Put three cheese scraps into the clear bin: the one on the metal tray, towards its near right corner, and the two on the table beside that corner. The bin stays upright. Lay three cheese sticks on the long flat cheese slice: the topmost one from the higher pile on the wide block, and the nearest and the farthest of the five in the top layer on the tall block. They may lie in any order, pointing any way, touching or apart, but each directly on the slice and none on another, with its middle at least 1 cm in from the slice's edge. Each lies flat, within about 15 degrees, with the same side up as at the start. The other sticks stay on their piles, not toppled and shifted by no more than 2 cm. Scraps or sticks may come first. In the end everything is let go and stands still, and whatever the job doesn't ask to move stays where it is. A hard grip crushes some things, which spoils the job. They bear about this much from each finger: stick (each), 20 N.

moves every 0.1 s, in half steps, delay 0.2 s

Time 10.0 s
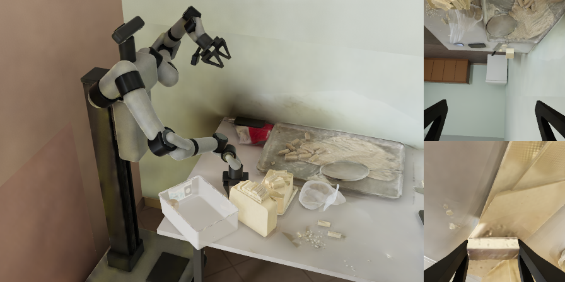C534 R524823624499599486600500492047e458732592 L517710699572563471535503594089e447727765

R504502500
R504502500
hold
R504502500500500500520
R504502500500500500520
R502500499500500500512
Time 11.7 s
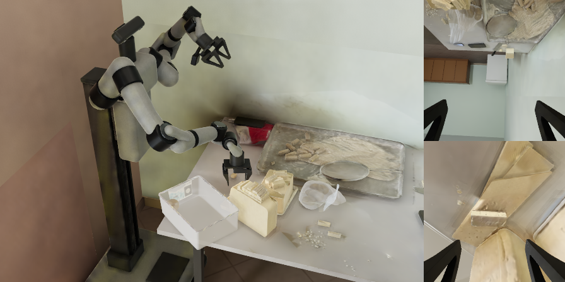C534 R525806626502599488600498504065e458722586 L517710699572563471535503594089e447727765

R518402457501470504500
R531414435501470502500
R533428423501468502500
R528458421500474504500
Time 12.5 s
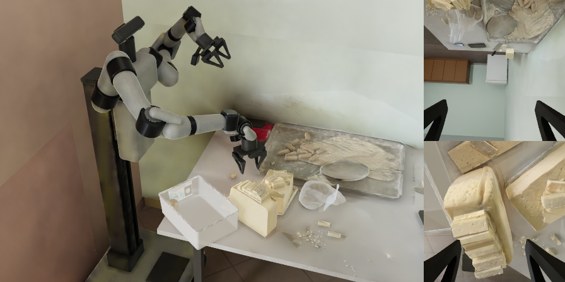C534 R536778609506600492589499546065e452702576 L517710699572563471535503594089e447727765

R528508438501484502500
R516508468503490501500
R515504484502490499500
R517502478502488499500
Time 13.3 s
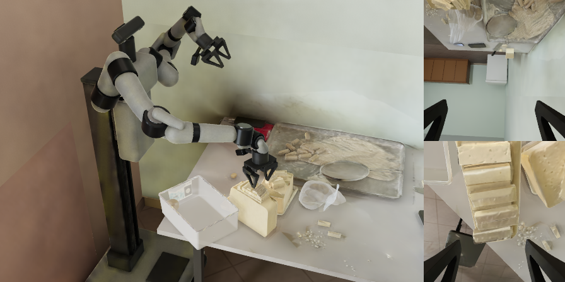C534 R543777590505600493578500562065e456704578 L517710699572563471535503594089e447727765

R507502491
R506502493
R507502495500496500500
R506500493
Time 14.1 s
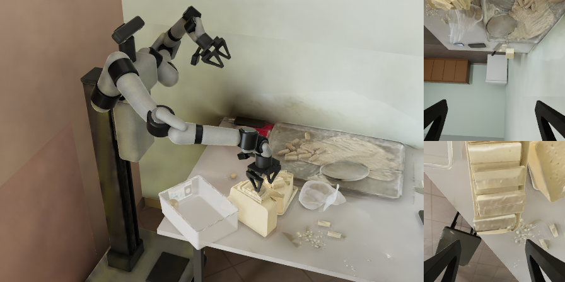C534 R546778585505600494574500567065e459705581 L517710699572563471535503594089e447727765

R501500504
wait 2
R501514502
R501524502500498500500
R499528503
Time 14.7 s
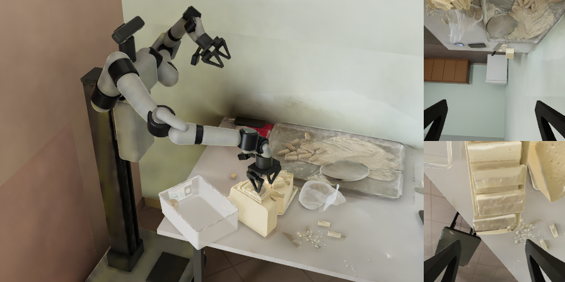C534 R546778585506600494574500568065e459705581 L517710699572563471535503594089e447727765

R500524504
R501514504500498500500
R501512504
R503510501
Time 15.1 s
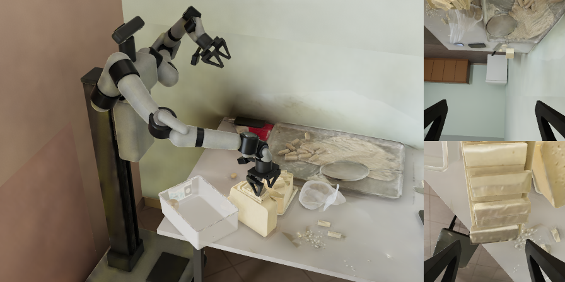C534 R546783585505600494573500568065e460708582 L517710699572563471535503594089e447727765

R500512500
R500512500
R501512502
R501508502
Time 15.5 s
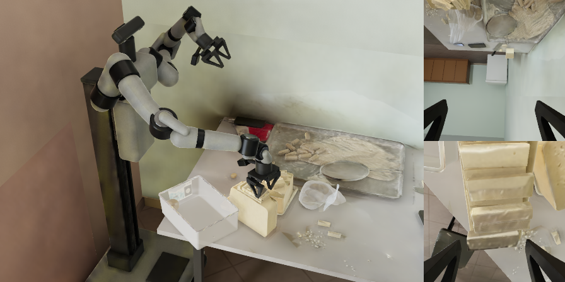C534 R546785585506600494573500569065e461709583 L517710699572563471535503594089e447727765

R501504502
hold
hold
hold
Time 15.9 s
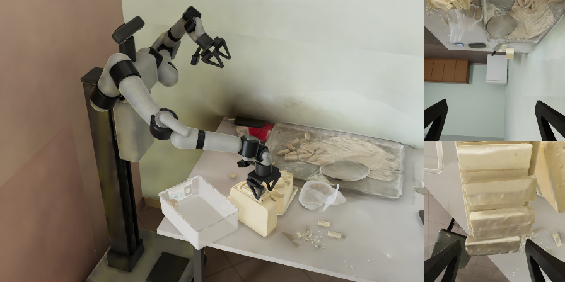C534 R546787585505600494573500569065e461709583 L517710699572563471535503594089e447727765

R501500502500500500495
R500500500500500500495
R500500500500500500495
R500500500500500500495
R500500500500500500495
R500500500500500500495
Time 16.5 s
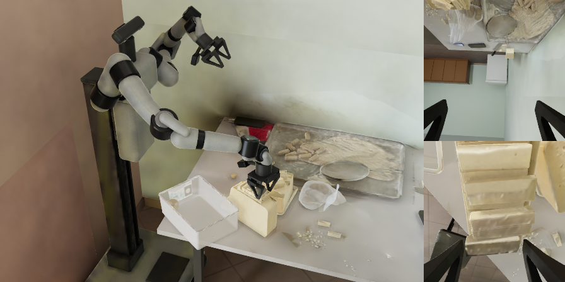C534 R546787585505600494573500569059e461709583 L517710699572563471535503594089e447727765

R500500500500500500495
R500500500500500500495
R500500500500500500495
hold
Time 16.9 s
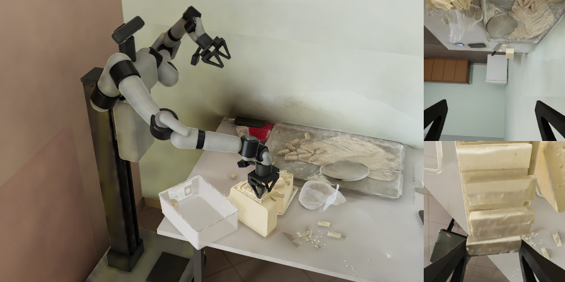C534 R546787585505600494573500569050e461709583 L517710699572563471535503594089e447727765

hold
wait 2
R502472499
R505444496
R498442522498508501500
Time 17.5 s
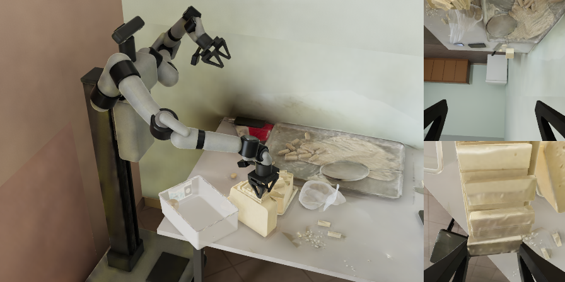C534 R546786586505600495573500569048e461709583 L517710699572563471535503594089e447727765

R494452545497520499500
R488480537498514501500
R478504532497520503500
R469516535495534504500
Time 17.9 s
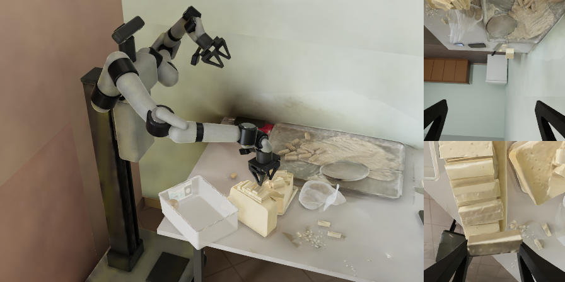C534 R547777593507600496577497564048e458705581 L517710699572563471535503594089e447727765

R464518558500534504500
R467516564501534504500
R474510538499520503500
R470514535498520505500
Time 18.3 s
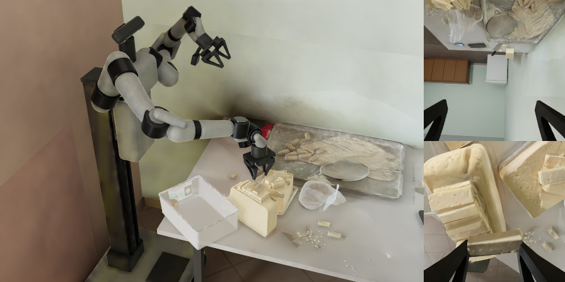C534 R543779603506600494589497545048e456705579 L517710699572563471535503594089e447727765

R468518544500532504500
R471516541500520504500
R472516549501520504500
R469518554500532504500
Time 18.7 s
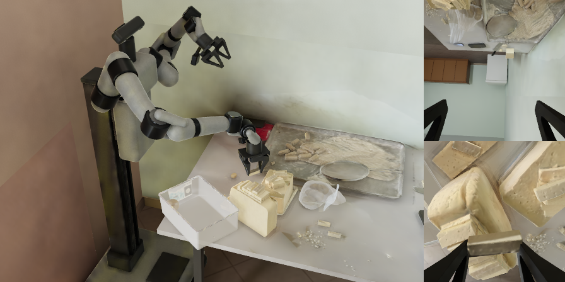C534 R539782611505600493596497529048e456706579 L517710699572563471535503594089e447727765

R473516547502518506500e515502516
R475522546502516506500e515506518
R478526538500530500500
R480544542500528500500
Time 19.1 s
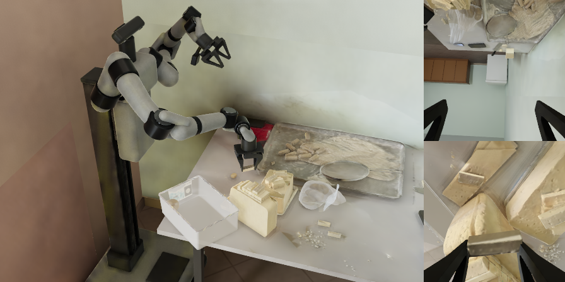C534 R535785620502600493599499513048e458709582 L517710699572563471535503594089e447727765

R473562547501518504500
R474564533501514504500
R484564515501514502500
R489570504498514501500
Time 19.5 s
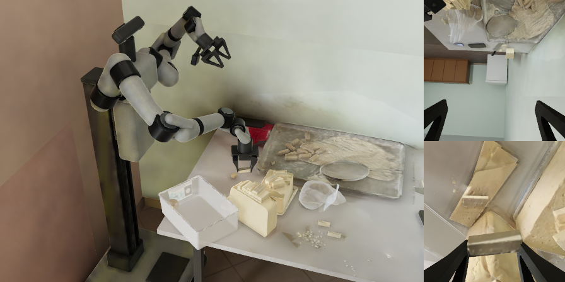C534 R532794627501600493600499496048e461714587 L517710699572563471535503594089e447727765

R484578504499514503500
R483574506501512502500
R487562505501510502500
R491550504498508501500
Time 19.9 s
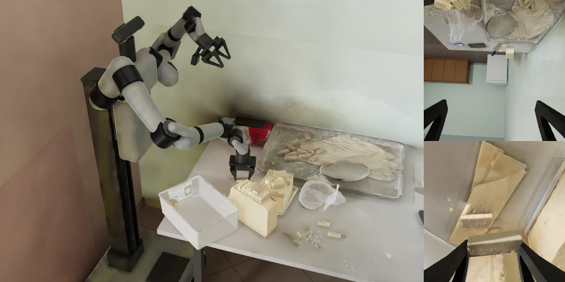C534 R530807628501600493599499487048e462723590 L517710699572563471535503594089e447727765

R494536502498508501500
R496528501500506500500
R497518499
R499516498
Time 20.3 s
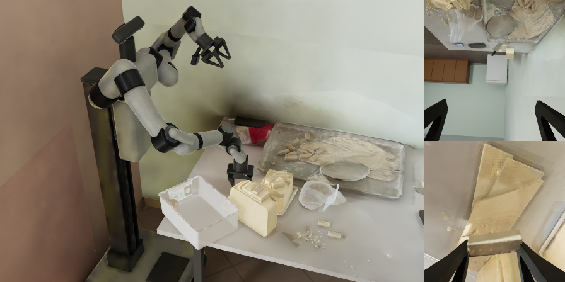C534 R528817629500600493598499482048e461730594 L517710699572563471535503594089e447727765

R500514500
R498514501
R499512503
R500512500
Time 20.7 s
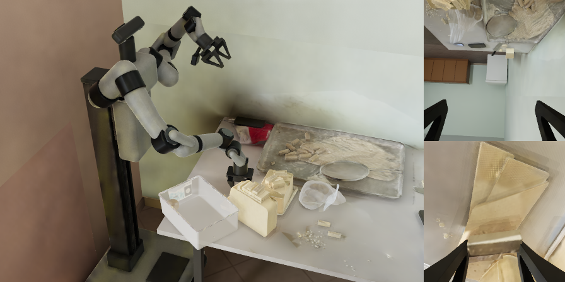C534 R528820628500600493598499481048e461732595 L517710699572563471535503594089e447727765

R501510502
R500510500
R500508500
R500504500
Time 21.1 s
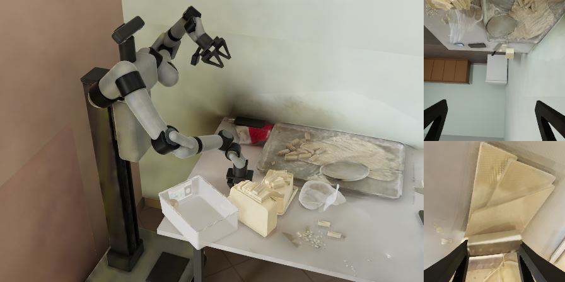C534 R528823629499600493598499481047e461733595 L517710699572563471535503594089e447727765

hold
hold
hold
R500502500500502500519
R500502500500502500519
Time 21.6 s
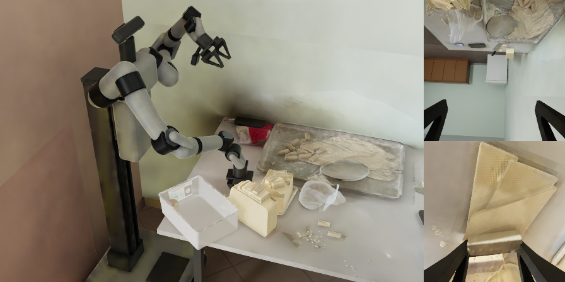C534 R528823629500600493598499481047e461733596 L517710699572563471535503594089e447727765

R500500500500500500512
hold
hold
hold
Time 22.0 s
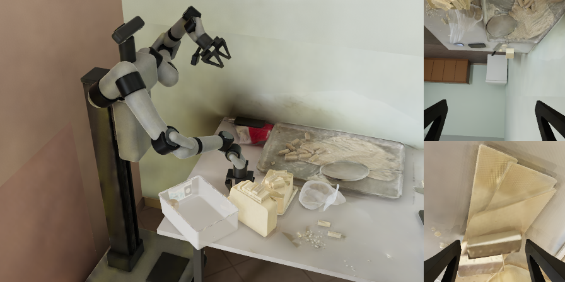C534 R528824629500600493598499481065e461733596 L517710699572563471535503594089e447727765

hold
R500474500
R502446499
R510416498496484500500
R514408497492470501500
R522408496492464501500
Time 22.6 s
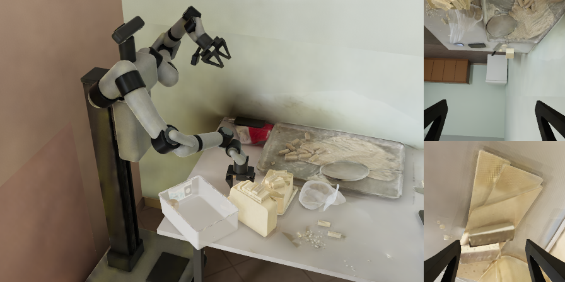C534 R529817630501600493598498483066e461730594 L517710699572563471535503594089e447727765

R528410494492466501500
R534430489490466502500
R538450488489464500500
R546470480489466500500
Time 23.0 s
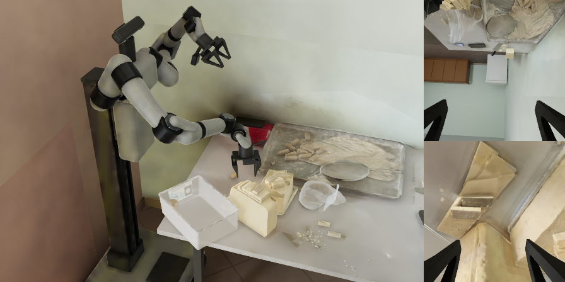C534 R535799630505599488600496507066e464717591 L517710699572563471535503594089e447727765

R549480482490466502500
R552484485492470501500
R548486490494474500500
R538492492494480500500
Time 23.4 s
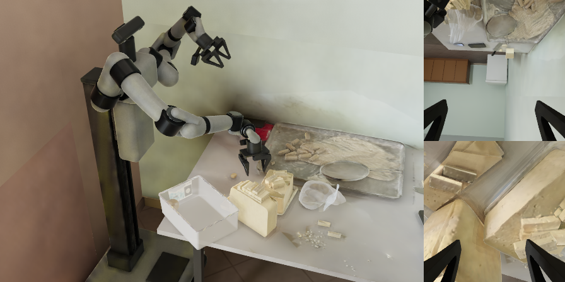C534 R545794626508598483595497532066e466712592 L517710699572563471535503594089e447727765

R520496497496488500500
R519496499497490499500
R523496498497488499500
R525494497497490499500
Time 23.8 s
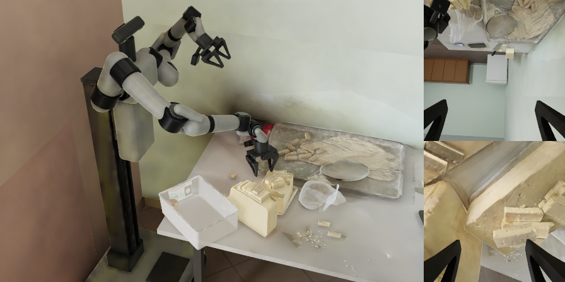C534 R551793624510598481590499544066e468711596 L517710699572563471535503594089e447727765

R519494499500490500500
R516494503499492498500
R515496499497494499500
R513496501499494498500
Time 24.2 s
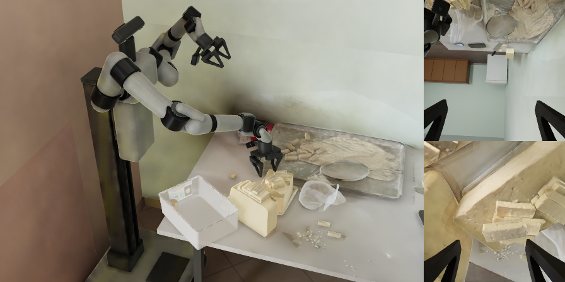C534 R554792623511597481587500549066e470710598 L517710699572563471535503594089e447727765

R513496501499494498500
R513496499500494500500
R509496501
R505496502
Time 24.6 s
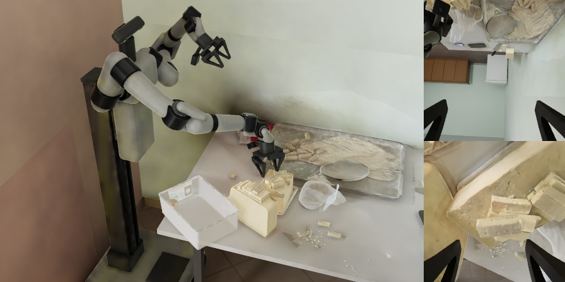C534 R557792622513597480585500553066e471710600 L517710699572563471535503594089e447727765

R501498504
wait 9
R502514499500488500500
R504522499500480500500
R503524497500482500500
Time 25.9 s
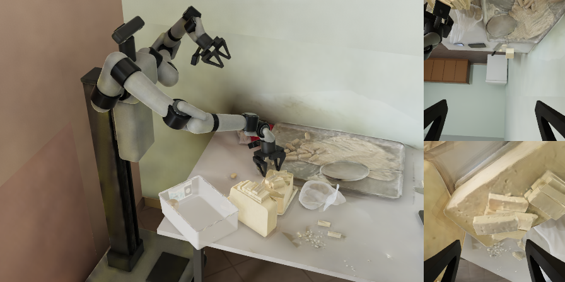C534 R558792623514597480583499556066e471710601 L517710699572563471535503594089e447727765

R500522500500486500500
R499522503501494502500
R498518501
R499516503500498500500
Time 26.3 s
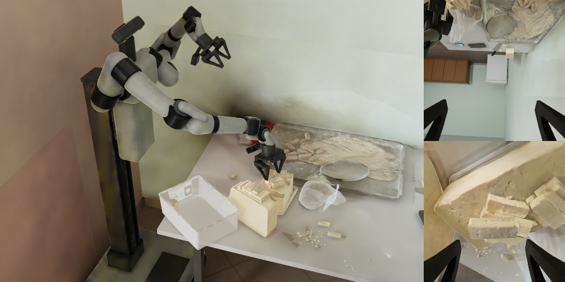C534 R559795622517597481576499565066e472711602 L517710699572563471535503594089e447727765

R497516503
R496518501
R496518500501498502500
R496514500
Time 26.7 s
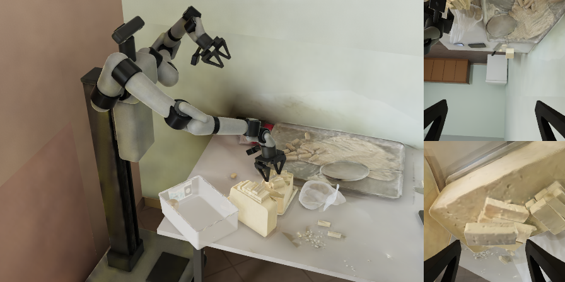C534 R560797622518597481575499566066e472712603 L517710699572563471535503594089e447727765

R496506501
R499504503
R498504501
R498504501
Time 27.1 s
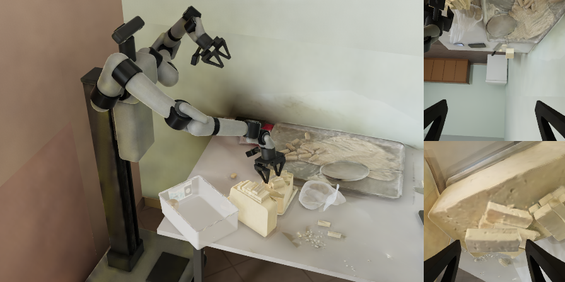C534 R559798622517597481574500567066e472713603 L517710699572563471535503594089e447727765

R497504499
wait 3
R500500500500500500495
R500500500500500500495
R500500500500500500495
R500500500500500500495
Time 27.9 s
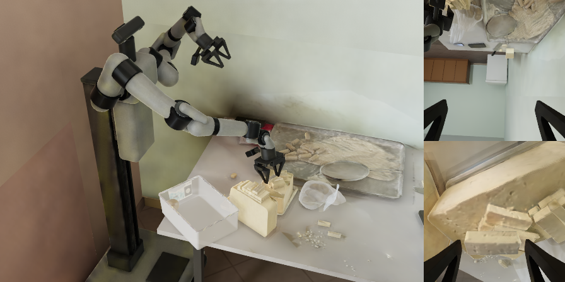C534 R559799622517597482574500567063e472713603 L517710699572563471535503594089e447727765

R500500500500500500495
R500500500500500500495
R500500500500500500495
R500500500500500500495
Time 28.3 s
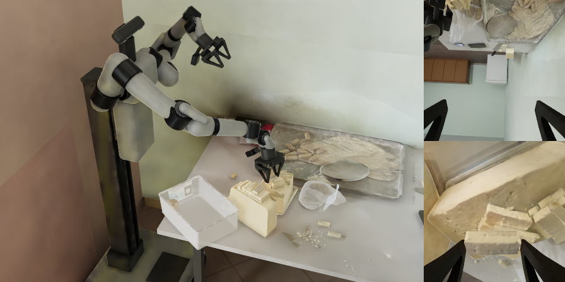C534 R559799622517597482574500567055e472713603 L517710699572563471535503594089e447727765

R500500500500500500495
hold
hold
hold
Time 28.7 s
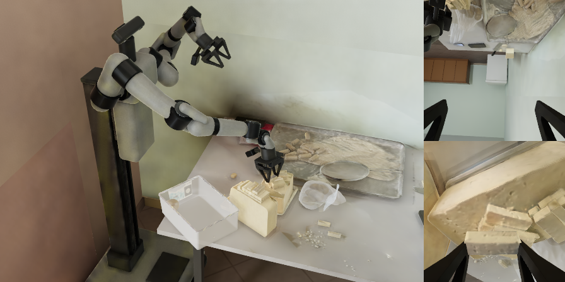C534 R559799622517597482574500567048e472713603 L517710699572563471535503594089e447727765

hold
R500480500
R500460500
R488456519501512502500
R480460533499524503500
R461486532501530504500
